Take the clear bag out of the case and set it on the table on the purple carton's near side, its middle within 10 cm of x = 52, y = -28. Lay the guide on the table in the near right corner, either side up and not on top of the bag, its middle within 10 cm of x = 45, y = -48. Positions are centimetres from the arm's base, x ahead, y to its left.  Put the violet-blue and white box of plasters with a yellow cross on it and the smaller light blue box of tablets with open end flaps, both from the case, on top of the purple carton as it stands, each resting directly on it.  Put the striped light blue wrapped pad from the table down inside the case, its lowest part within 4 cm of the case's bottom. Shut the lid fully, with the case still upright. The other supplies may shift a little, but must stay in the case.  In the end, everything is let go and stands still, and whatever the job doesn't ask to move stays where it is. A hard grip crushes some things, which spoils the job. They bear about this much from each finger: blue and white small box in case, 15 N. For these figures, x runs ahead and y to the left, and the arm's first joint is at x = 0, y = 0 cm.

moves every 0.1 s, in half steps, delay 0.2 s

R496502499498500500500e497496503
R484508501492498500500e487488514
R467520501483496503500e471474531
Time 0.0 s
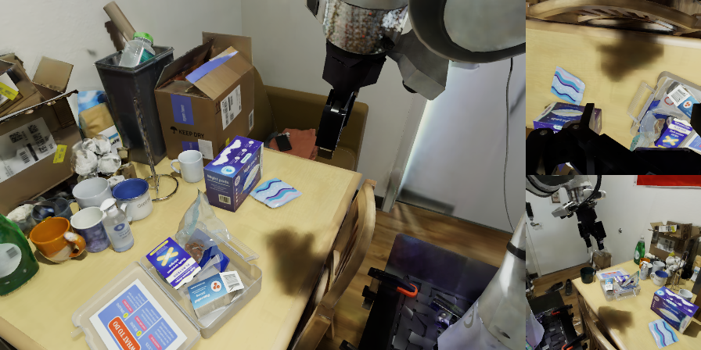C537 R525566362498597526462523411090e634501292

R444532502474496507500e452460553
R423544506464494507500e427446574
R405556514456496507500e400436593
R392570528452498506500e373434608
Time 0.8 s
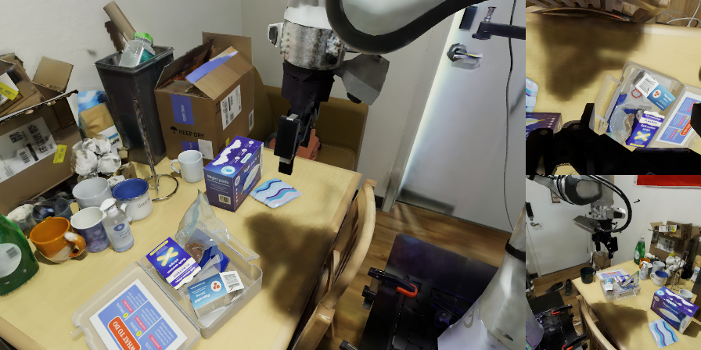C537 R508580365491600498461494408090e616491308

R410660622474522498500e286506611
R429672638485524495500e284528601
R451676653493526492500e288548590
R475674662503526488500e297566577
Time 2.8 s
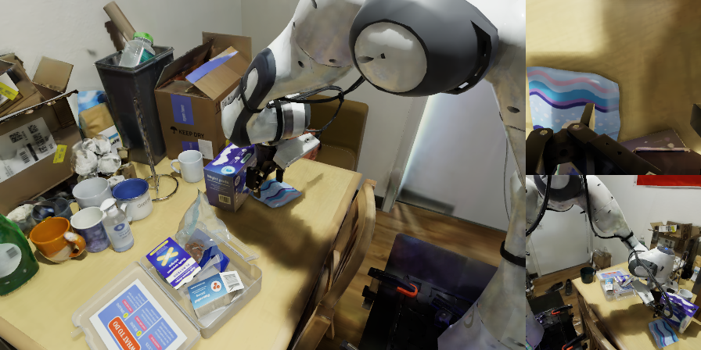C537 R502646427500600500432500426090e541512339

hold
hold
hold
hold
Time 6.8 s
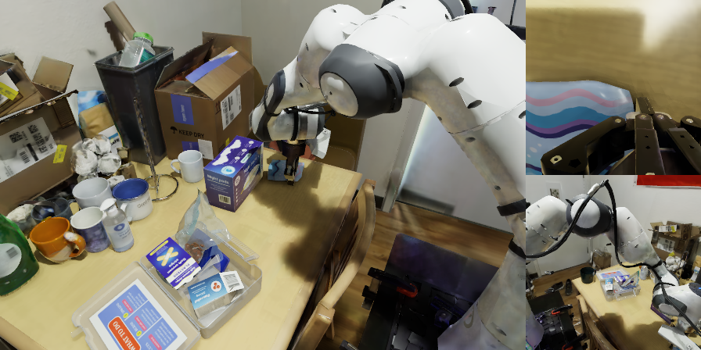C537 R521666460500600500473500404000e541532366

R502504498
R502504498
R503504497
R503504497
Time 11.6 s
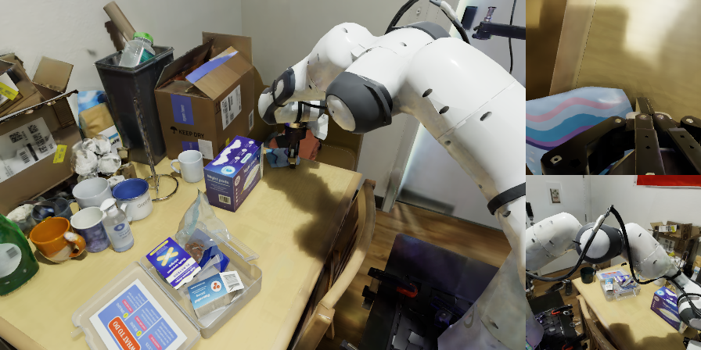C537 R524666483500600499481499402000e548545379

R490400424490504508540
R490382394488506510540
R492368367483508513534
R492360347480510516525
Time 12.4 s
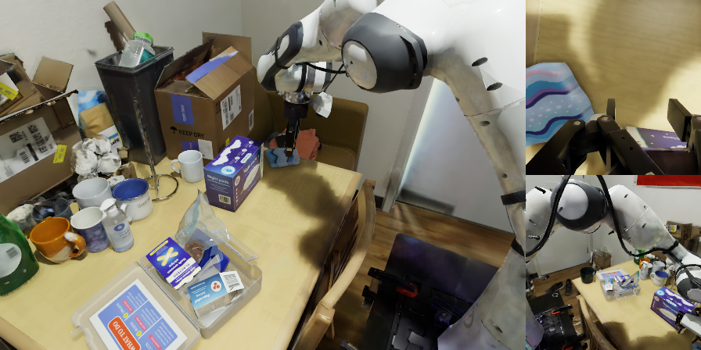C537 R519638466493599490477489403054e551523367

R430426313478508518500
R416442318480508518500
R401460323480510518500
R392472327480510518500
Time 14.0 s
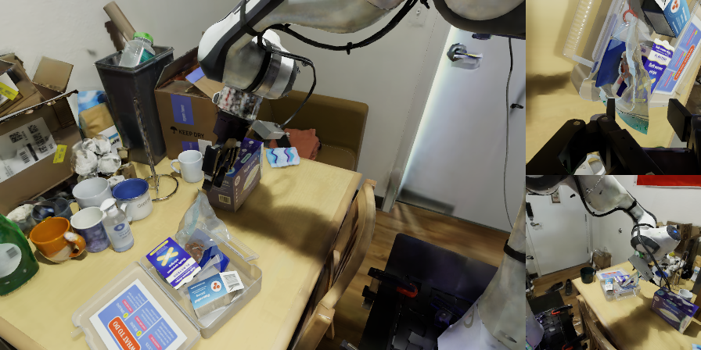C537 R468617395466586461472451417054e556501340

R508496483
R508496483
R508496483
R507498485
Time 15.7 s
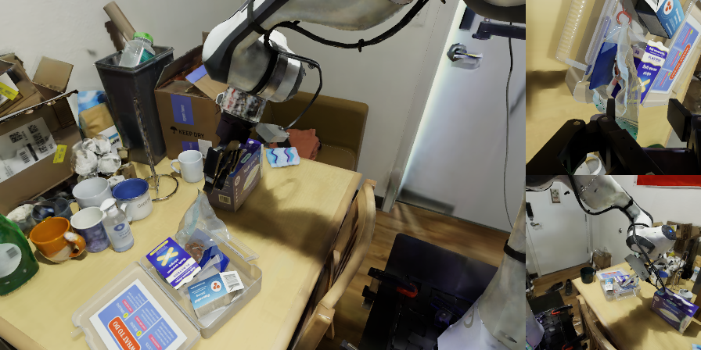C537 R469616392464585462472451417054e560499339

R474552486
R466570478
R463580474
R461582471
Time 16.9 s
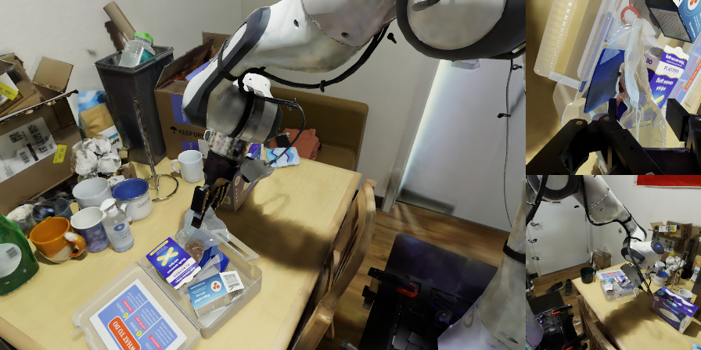C537 R461635385464585462472451417047e548506340

R500502502498500500468
R502504500498500498477
R502502500498500500486
R502500498498500500493
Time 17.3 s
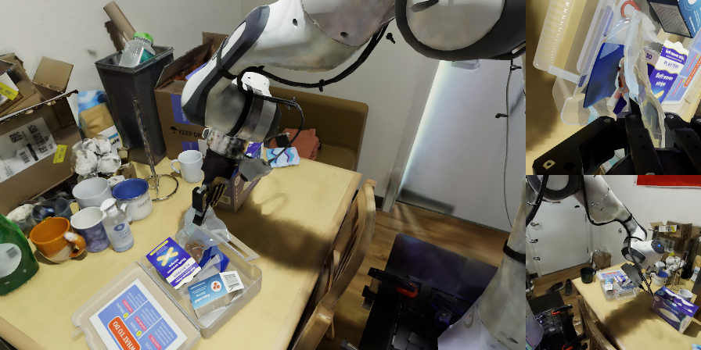C537 R460635385464585462472451417011e548506340

R504500499498500500494
R502500498498500500494
hold
hold
hold
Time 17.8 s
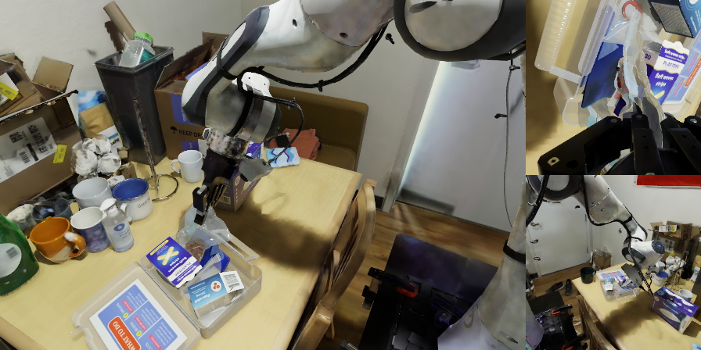C537 R460635385464585462472451417006e548506340

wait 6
R504488501
R505476503
R509446508
R514418513
R521386517
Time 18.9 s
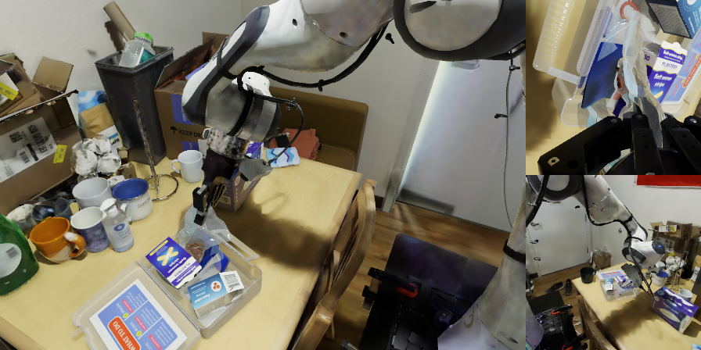C537 R460634385464585461472451418005e548506340

R525366516
R528364514
R528370510
R525398505
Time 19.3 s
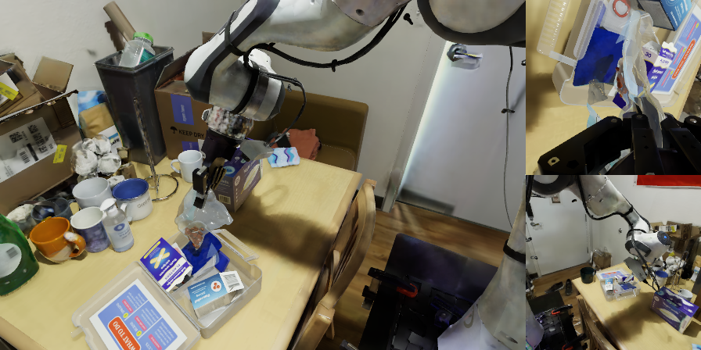C537 R461622388464585461473451417005e553502339

R522422501
R517454497
R513476495
R511488494
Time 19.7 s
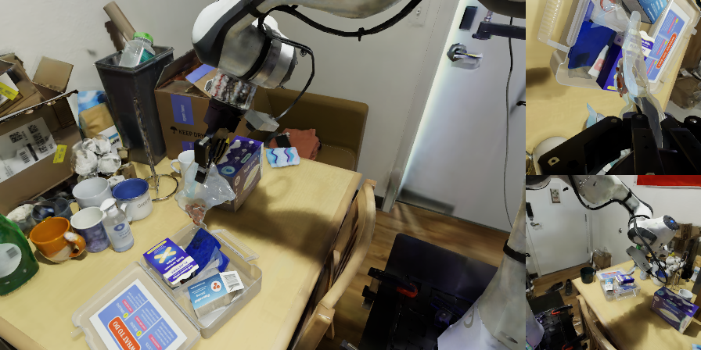C537 R463607390463584461473450418005e561498337

R511492494
R511492496
R511492496
R509492496
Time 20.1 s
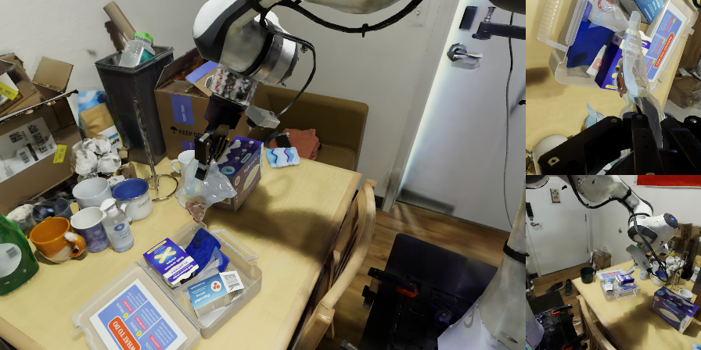C537 R464606390463584461473450418005e562497337

R507492495
R506494493
R505498495
R505500495
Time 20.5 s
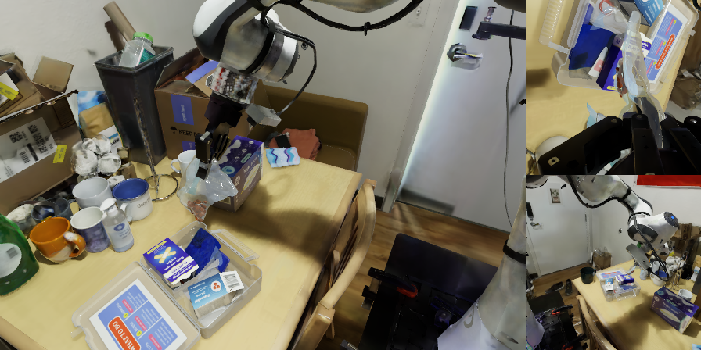C537 R464605390464585462472451418005e562497337

R503502497
hold
hold
hold
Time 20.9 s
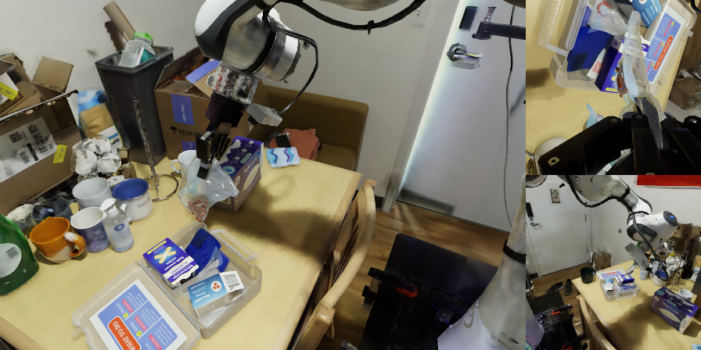C537 R465605389464585461472451418005e563496336

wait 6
R510502510500498502495
R521502517
R548502533497492505495
R572502544492486509495
R606502560487478514495
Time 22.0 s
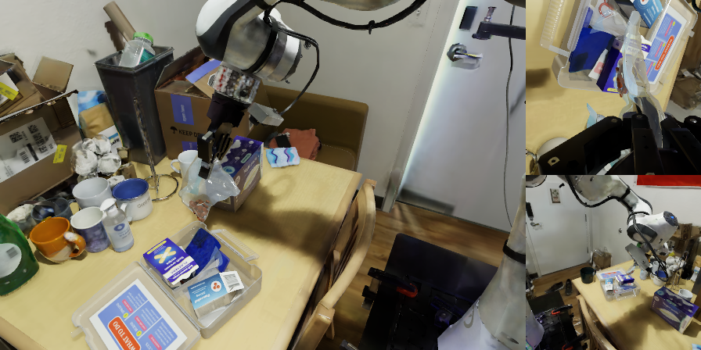C537 R466605391464585462471451418005e563496337

R628502572484474517495
R639512587481472521495
R637524595481472521495
R619552605483474521495
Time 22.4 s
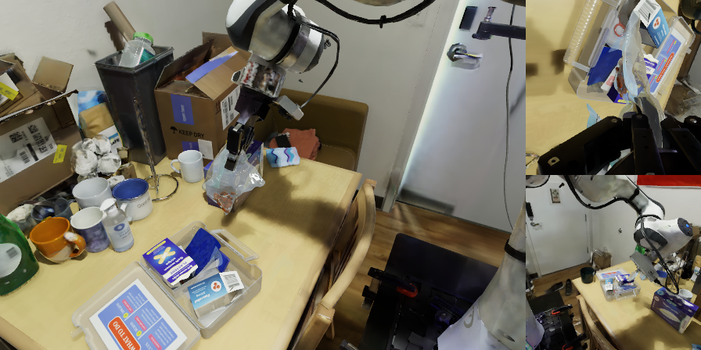C537 R482605399464582455480446418005e566497341

R599576611484474519495
R572606614486476517495
R553628616486478515495
R535638612489480514495
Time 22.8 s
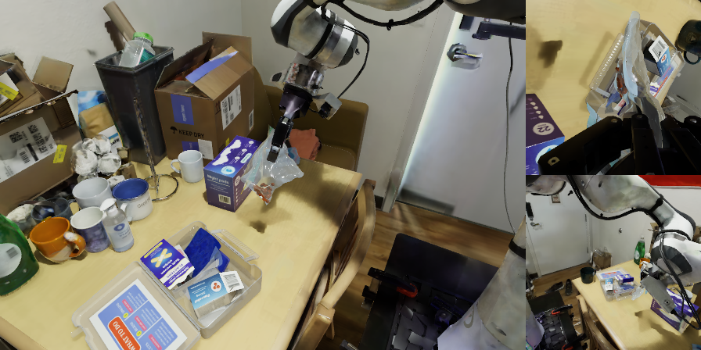C537 R504610413463575446493439421005e565502351

R526638608489482514495
R512620586489484512495
R503604570491486512495
R493584550493490513495
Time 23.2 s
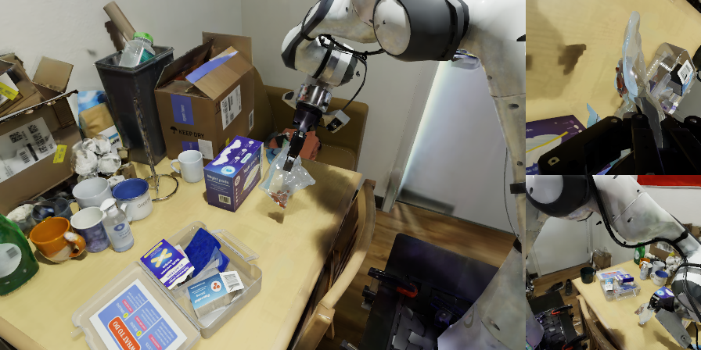C537 R514629427465572440500436423005e558516367

R488568536493492513495
R485556523494494511495
R484548517496496511495
R485534513496498511495
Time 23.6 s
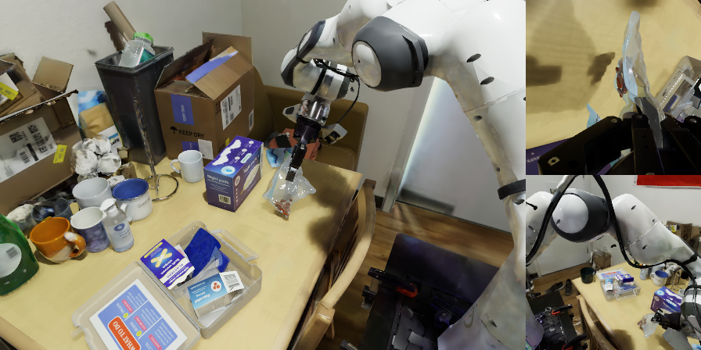C537 R516642433467571438504435424005e556529376

R485520511496498511495
R485512511496498511540
R486508509497498512540
R486508507496498511540
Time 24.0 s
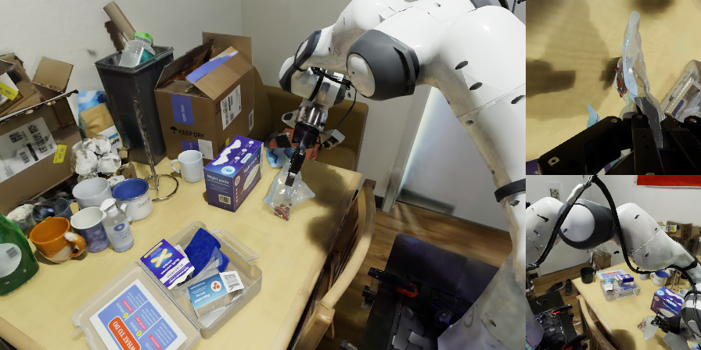C537 R516646434467570437504434425006e555533378

R487510505496498511538
R490508506496500509530
R495508505496500507521
R497502503499500504512
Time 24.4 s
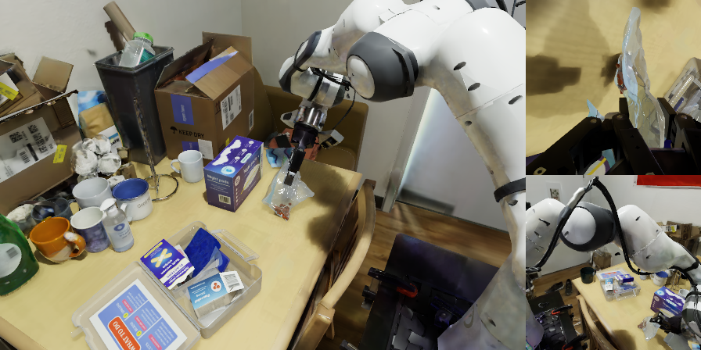C537 R515646434466569437506434425033e556533379

hold
R498496500
R497496497
R499496496
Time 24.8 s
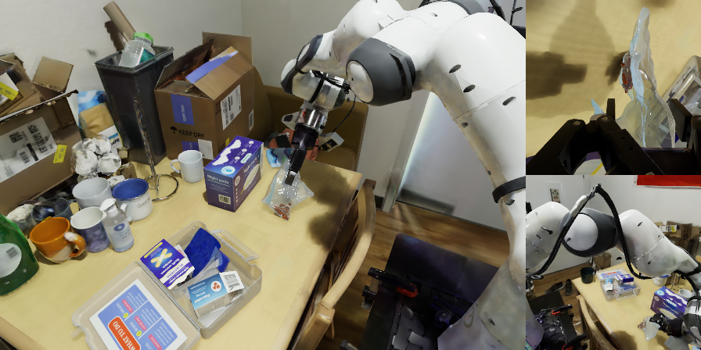C537 R514647435464567436508434426054e556536380

R501498496
R501498496
R501498496
R501498496
R503498497
R503498497
R503498497
R505498497
R505498497
R505498497
hold
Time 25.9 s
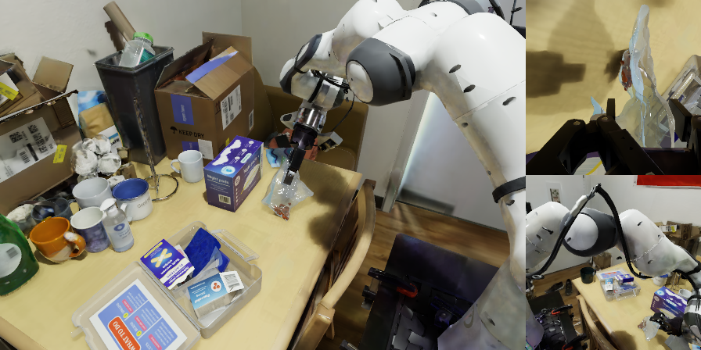C537 R514647435464568436509434426054e556536380

hold
hold
hold
R500504502
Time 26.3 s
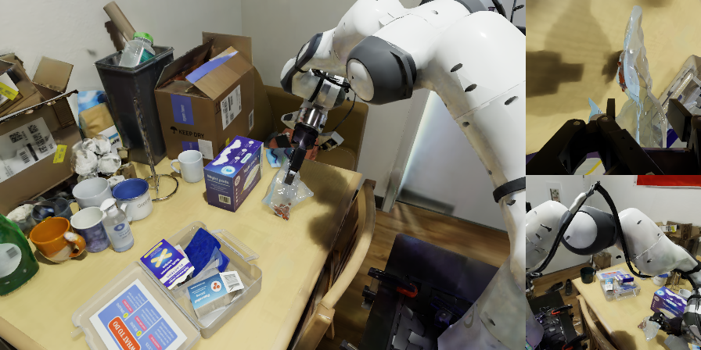C537 R514646435464567436508433426054e556535380

R500504502
hold
hold
R510494510
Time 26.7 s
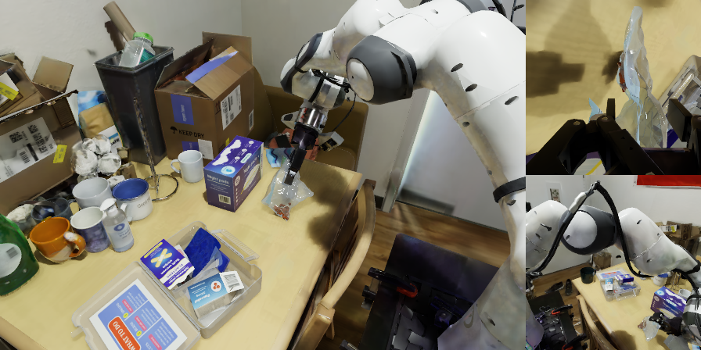C537 R514647435464568436508434426054e556535380

R521486517
R544470534
R565454549
R582434558
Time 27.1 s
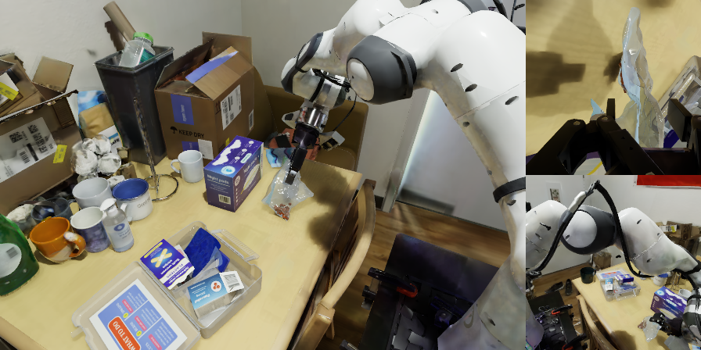C537 R515646436464568437507434425054e557535380

R590422566498498502500
R567400551506506493536
R540384533514512485536
R493364496523524470533
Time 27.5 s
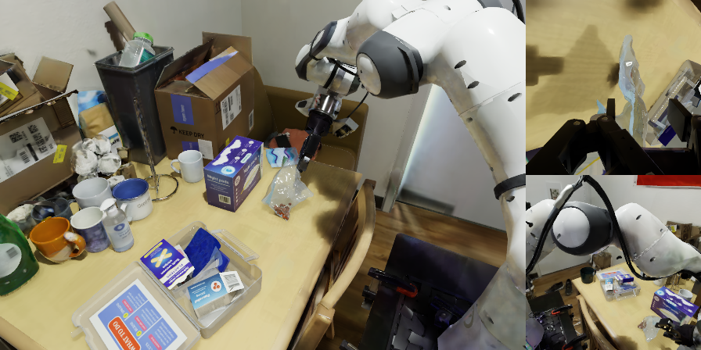C537 R526638444463570438505435424055e561532381

R457350464531532460524
R413378420534534458516
R384412385533534462507
R370458362528532467500
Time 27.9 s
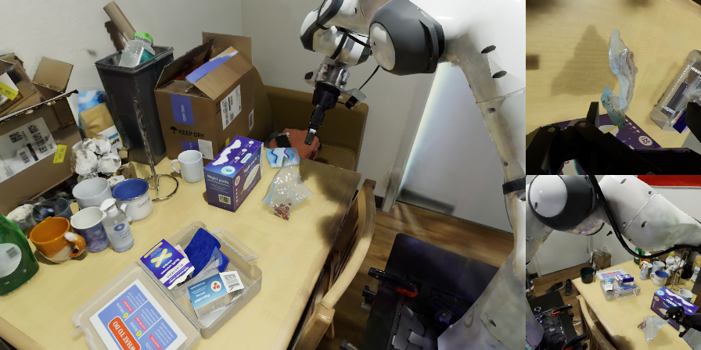C537 R527620449467582453486446417086e561519371

R373490356525530471500
R378506363522528472500
R384506375524528474500
R384502385524528474500
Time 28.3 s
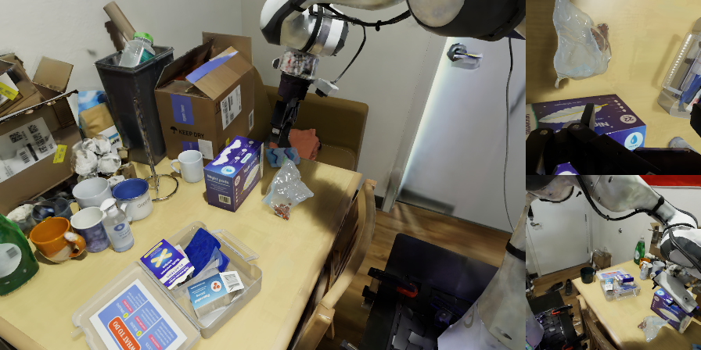C537 R505612431477593471465464414090e560502348

R380496390526528475500
R375494395526528475500
R372494399526528473500
R370500402526528473500
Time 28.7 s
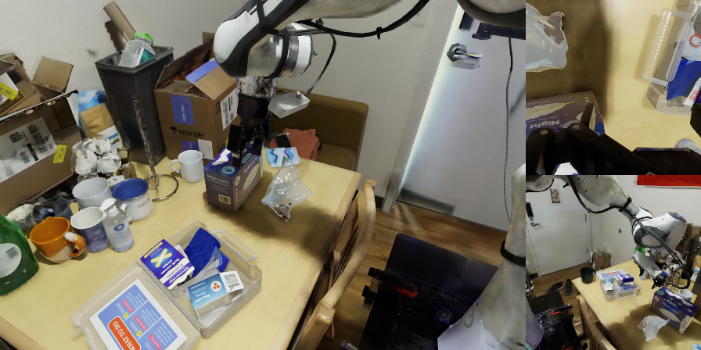C537 R485614411487598485449480416090e559498335

R366506408526528473500
R364532418526524475500
R367558424524522474500
R382594432519516478500
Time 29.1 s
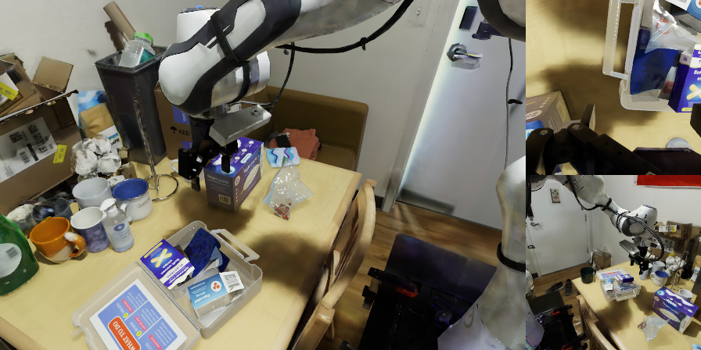C537 R466613391497600496438495422090e554499326

R395618438516512481500
R414624453512508484500
R426620464508506491500
R440596477505504495500
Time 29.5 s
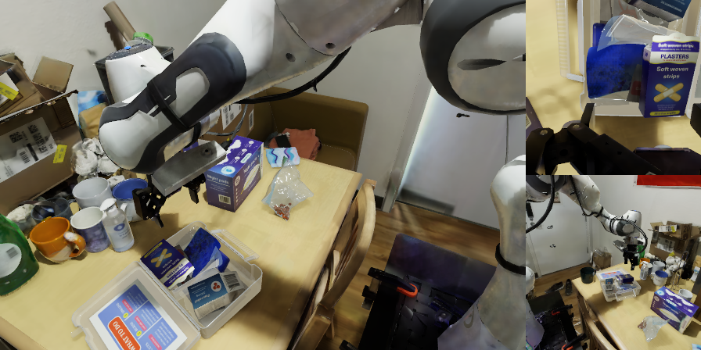C537 R451625376506600504432507427090e541507319

R450572487
R460542496
R467520501
R472508504
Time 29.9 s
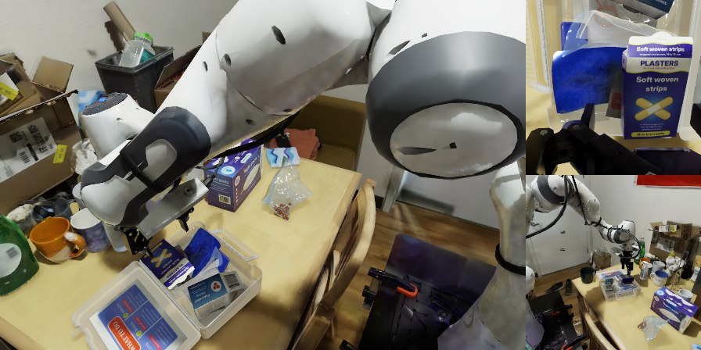C537 R446639371509599507432512428090e532516316

R475506503
R481506504
R489506504
R496506501
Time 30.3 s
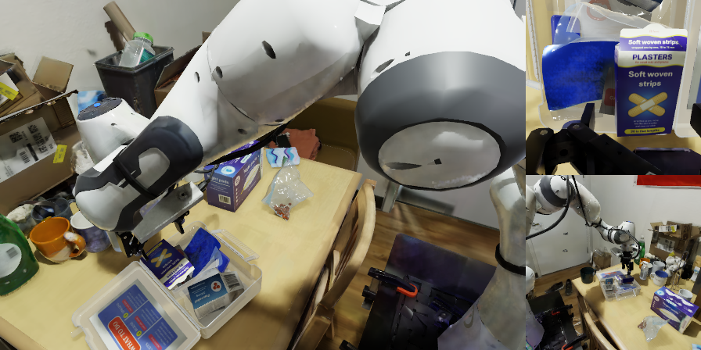C537 R443640371508599508431511428090e530518316

hold
hold
R503496497
R503496497
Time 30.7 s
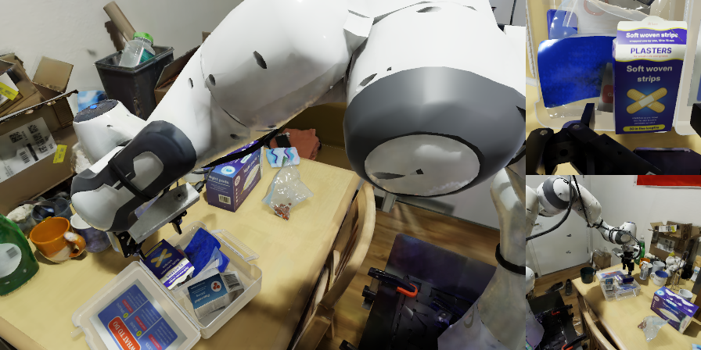C537 R442641372509599507431512429090e529520316

R503496497
R502498498
R502498498
R502498498
R502498498
R502498498
R501506496500500498500
R499514494501500494500
R496530491504498491500
R491544494507498487500
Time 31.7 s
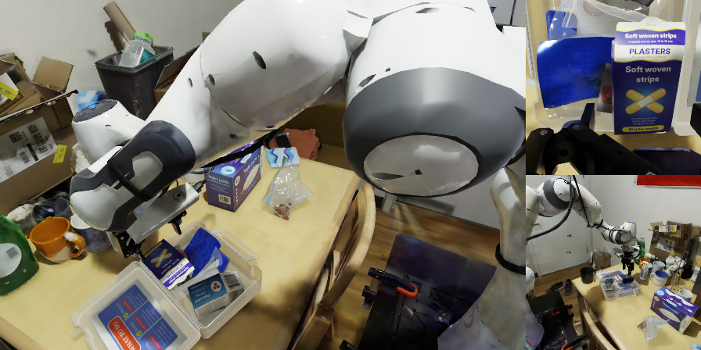C537 R442641371510599507431512429090e528521316

R489554502508498490500
R492558509508498490500
R495554515508498493500
R497546516507498495500
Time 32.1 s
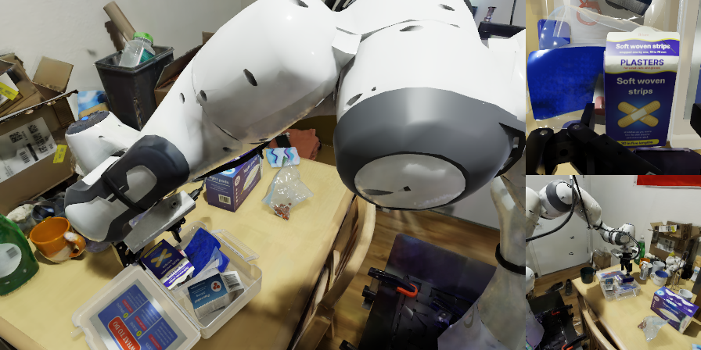C537 R442645369513599506431514429090e527523316

R495532515505498497500
R491520514
R489510514
R489506512
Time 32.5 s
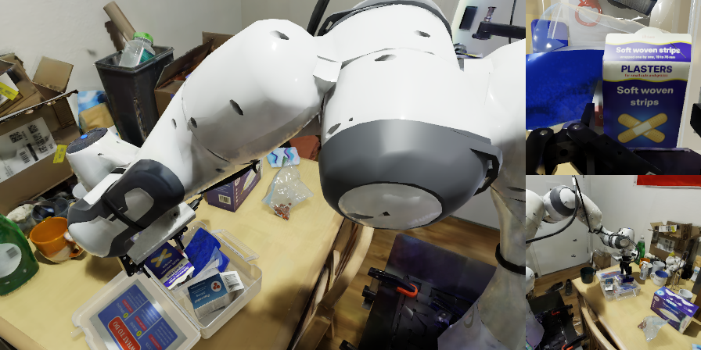C537 R443652369517598508432517429090e524528316

R492506510504498501481
R492508509504498501481
R494508509504498501484
R496506507504498501493
